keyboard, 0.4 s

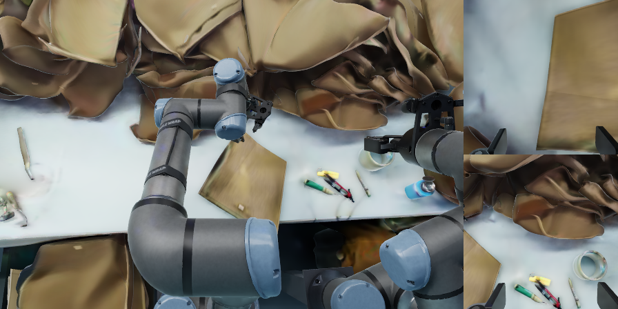R 379 694 256, -2 90 44, 100 -2 8, 88. L 85 1008 401, 23 97 -11, -45 0 -89, 88. Camera 1096, 3 95 30, 100 -3 0

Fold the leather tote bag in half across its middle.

L> d4 f4 s2 e1
